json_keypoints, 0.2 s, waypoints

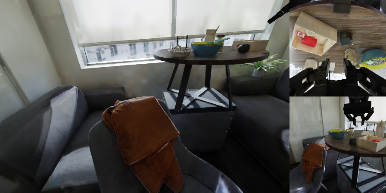R 478 -456 168, 65 18 -73, -29 96 -1, 30. Camera 180 516 133, 78 -42 -46, -50 -86 -6
{"arm": {"points": [399.9, -477.5, 256.3, 485.4, -479.5, 168.5, 471.2, -431.6, 167.8]}}

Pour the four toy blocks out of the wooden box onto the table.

{"arm": {"points": [409.8, -531.7, 206.9, 499.8, -567.4, 131.8, 505.6, -517.6, 131.7]}}
